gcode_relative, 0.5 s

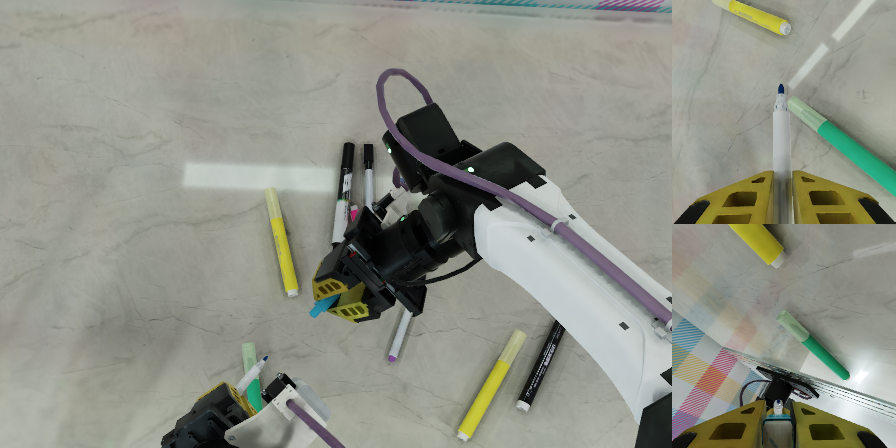R 312 15 101, -30 69 -66, -54 -69 -48, 12. L 204 103 101, 67 6 -74, -55 -62 -55, 8. Camera 149 3 755, 35 1 -94, 4 -100 0

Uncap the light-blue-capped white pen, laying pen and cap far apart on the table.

T1 G91 G1 X16.7 Y-56.4 Z-4.2 A-6.6 B2.9 C-6.9 S0.0
T2 G91 G1 X19.9 Y69.9 Z-1.4 A-8.0 B0.7 C5.7 S0.0
